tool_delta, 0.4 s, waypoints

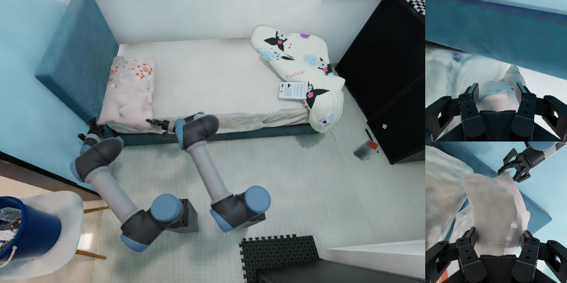R -488 1188 796, -95 -19 23, 2 -81 -59, 59. L -833 1157 762, -14 26 95, -30 -93 21, 53. Camera 1231, -1 89 46, 100 1 0

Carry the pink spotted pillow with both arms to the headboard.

R508494500499501500461 L499494502500501500467
